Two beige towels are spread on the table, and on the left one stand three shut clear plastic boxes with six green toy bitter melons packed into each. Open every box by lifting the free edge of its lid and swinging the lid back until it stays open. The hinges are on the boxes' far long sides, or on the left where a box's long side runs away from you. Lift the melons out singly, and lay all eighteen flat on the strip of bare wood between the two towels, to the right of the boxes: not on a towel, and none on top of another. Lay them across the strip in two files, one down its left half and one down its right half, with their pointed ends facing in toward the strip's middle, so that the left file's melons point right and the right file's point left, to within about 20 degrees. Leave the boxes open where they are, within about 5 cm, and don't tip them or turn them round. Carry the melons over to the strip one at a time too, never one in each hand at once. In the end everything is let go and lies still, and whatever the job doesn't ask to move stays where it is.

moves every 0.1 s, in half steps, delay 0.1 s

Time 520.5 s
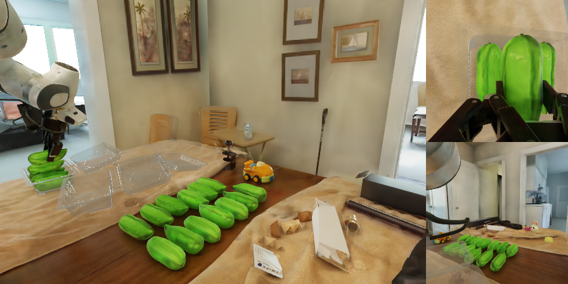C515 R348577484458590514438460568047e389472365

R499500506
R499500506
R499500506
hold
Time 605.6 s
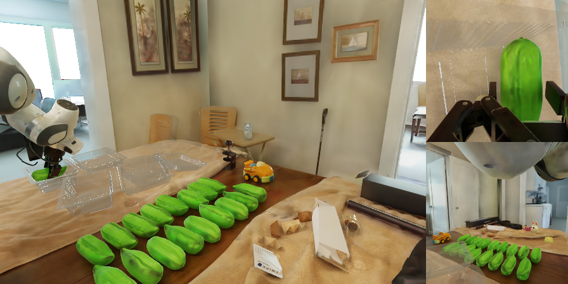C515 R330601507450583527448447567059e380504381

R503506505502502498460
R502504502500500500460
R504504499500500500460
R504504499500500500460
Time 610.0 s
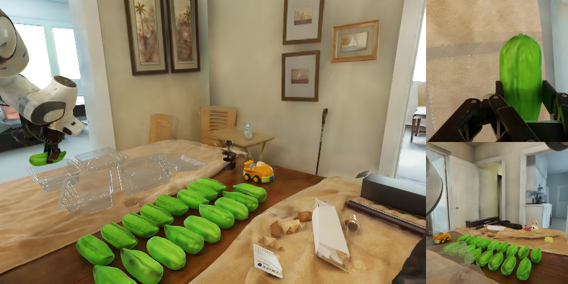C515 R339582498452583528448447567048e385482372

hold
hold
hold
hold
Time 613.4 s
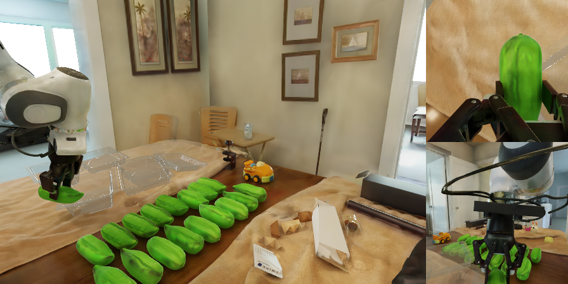C515 R391584422467593515519491598048e392446327

R557488385483526495490
R555488385483528497490
R555490387483528497490
R555490387483528497490
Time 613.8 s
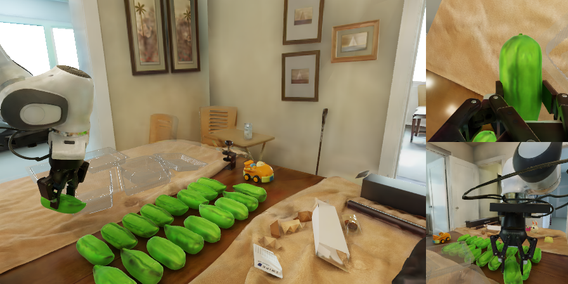C515 R400585409469594512532498595048e392444319

R553492387485528495490
R552492390485526495490
R550496390485526495490
R550500390485528495490
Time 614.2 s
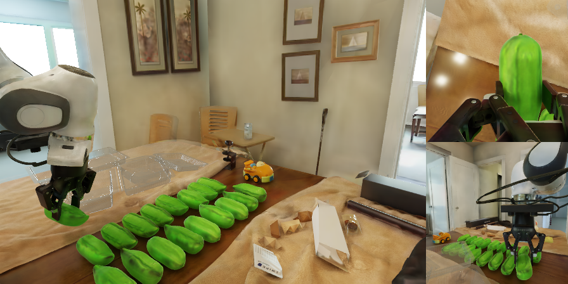C515 R409586397472596509544504590048e392443312

R548504393487528494490
R541520398487526494490
R533534408489524494490
R527542419491522494490
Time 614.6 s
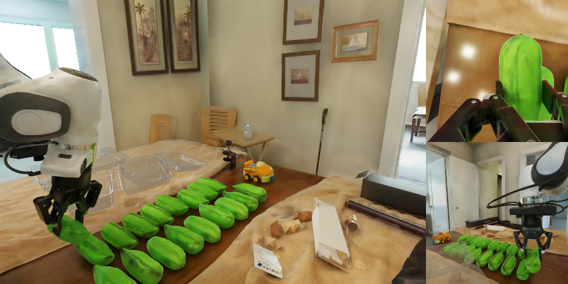C515 R416588384474596506555509583048e391442307

R520536439493516493490
R512538459495512495490
R505538475495508495490
R501540484497506496490
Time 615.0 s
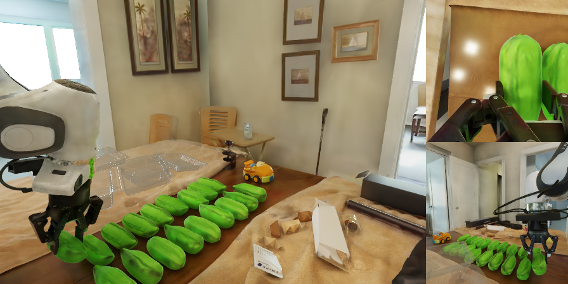C515 R418594376476597505560511579048e392443307

R498532488
R494528491
R495524493
R495522495
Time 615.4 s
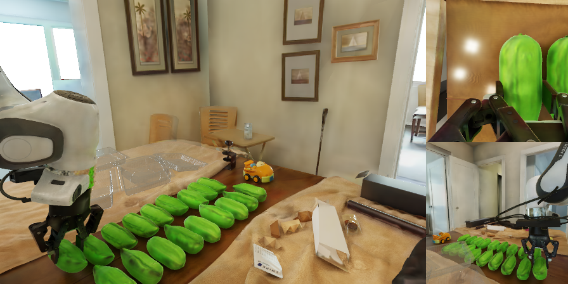C515 R418598375477597505563511577048e394443312

R495522495
R495522495
R495522495
R497516496
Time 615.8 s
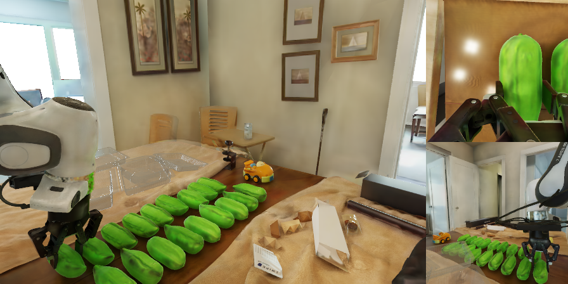C515 R417601375477597505563511577048e395444315

R499510496
R500504498
R500500500502498498514
R500500500502498500509
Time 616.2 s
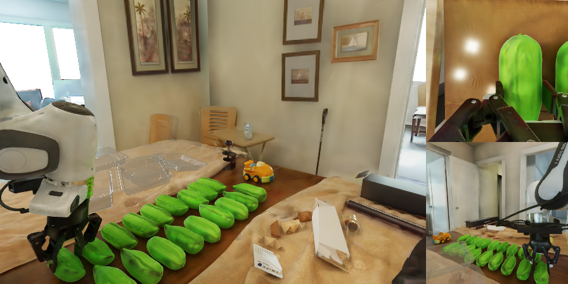C515 R417603375477597504563512577048e396444317

R500500500502498500509
hold
hold
hold
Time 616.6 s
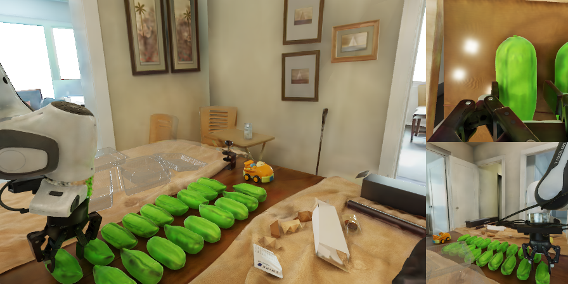C515 R417603375477597505562511578056e396444317

hold
hold
hold
hold
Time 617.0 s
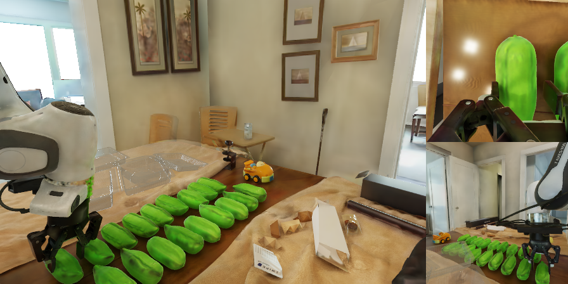C515 R417603375477597505562511578056e396444317

hold
hold
hold
hold
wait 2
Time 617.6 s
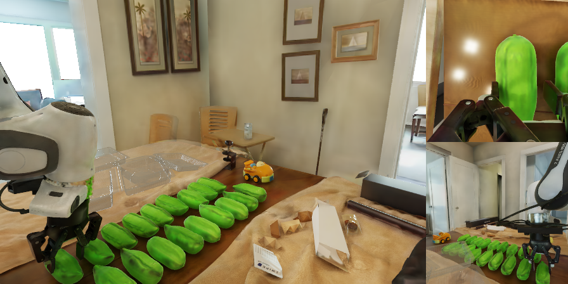C515 R417603375477597505562511578056e396444317

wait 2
R506478499
R510458498
R514418497
R513380495
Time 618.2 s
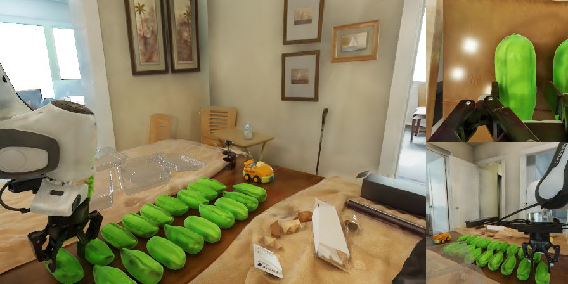C515 R418602375477597505561510578056e395444314

R507352495500504500514
R503338493500506498514
R496336491499506496522
R493338487497504496513
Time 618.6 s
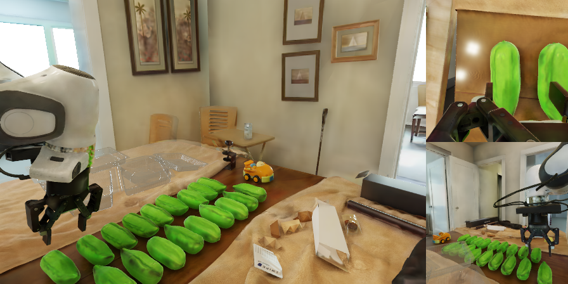C515 R418584377475597506561511579069e388443297

R495362485495504495517
R501386484495504493511
R507428482492506491505
R511460482490506492500
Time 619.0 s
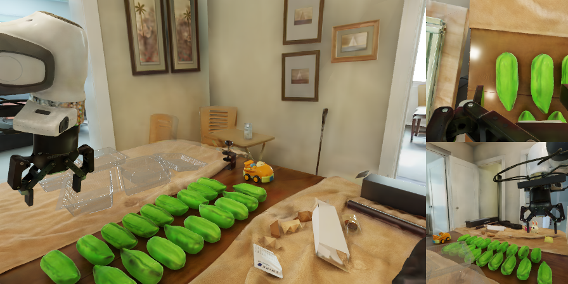C515 R415565377474596508560509580088e379446280

R515482481489506494500
R516492480489506494500
R517494482489506494500
R517494482489506494500
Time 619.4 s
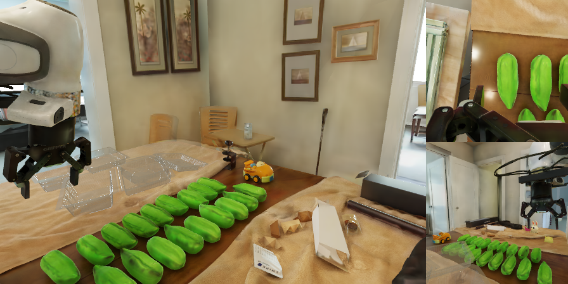C515 R415562377475596508560509579088e377447277

R514492487491504496500
R509492494495502497500
R504496497
R500498500
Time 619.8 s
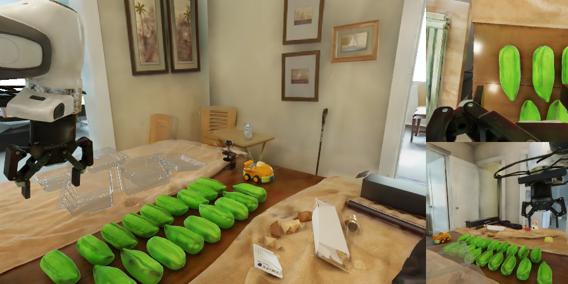C515 R417561375477597505562511578088e376447278

hold
hold
hold
hold
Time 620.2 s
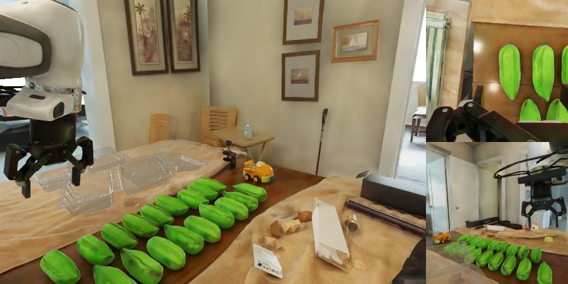C515 R417561375477597505562511577088e375447278

hold
hold
hold
hold
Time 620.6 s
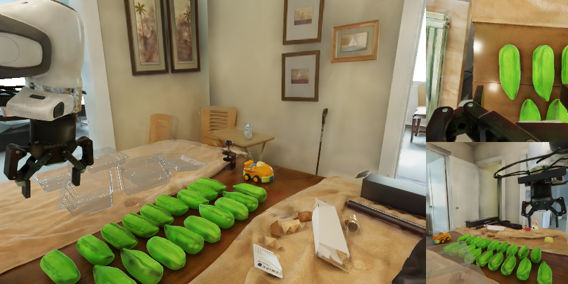C515 R417561375477597505562511577088e375447278

hold
hold
hold
hold
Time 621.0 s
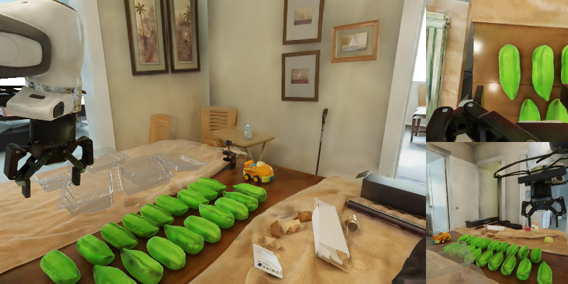C515 R417561375477597505562511577088e375447278

hold
hold
hold
hold
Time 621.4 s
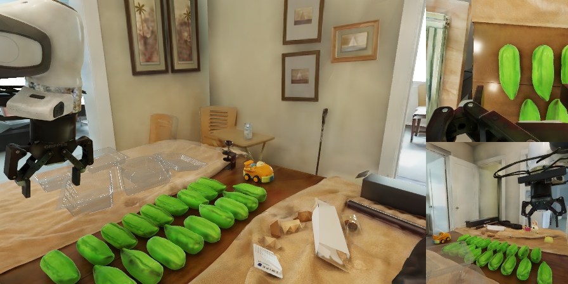C515 R417561375477597505562511577088e375447278

done
